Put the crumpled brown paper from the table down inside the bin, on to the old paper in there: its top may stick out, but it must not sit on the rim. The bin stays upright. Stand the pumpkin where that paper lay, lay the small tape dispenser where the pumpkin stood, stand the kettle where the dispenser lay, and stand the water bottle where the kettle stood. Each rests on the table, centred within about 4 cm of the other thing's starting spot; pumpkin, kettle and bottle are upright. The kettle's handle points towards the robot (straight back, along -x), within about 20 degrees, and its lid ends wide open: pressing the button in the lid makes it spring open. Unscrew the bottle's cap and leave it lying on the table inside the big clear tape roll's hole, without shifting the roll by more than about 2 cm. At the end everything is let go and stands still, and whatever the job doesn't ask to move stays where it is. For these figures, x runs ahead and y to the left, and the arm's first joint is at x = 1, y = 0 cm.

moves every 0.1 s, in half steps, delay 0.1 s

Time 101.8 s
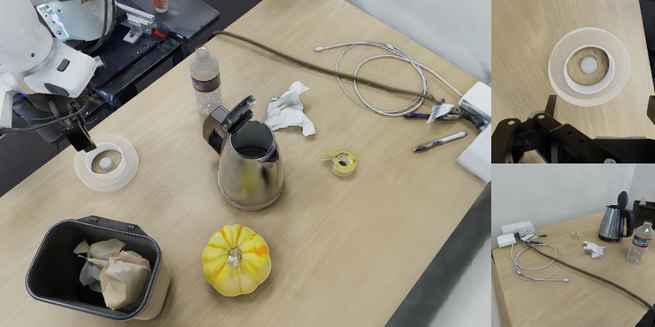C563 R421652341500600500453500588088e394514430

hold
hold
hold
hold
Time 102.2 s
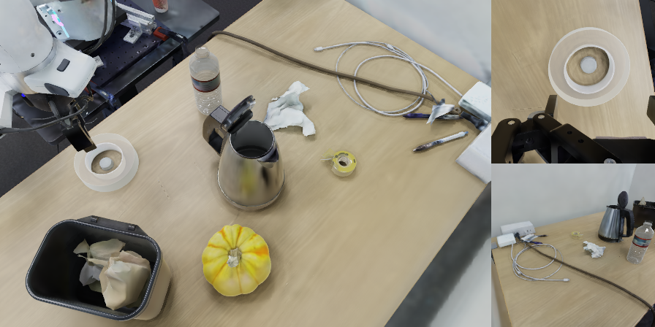C563 R421652341500600500453500588088e394514430

done
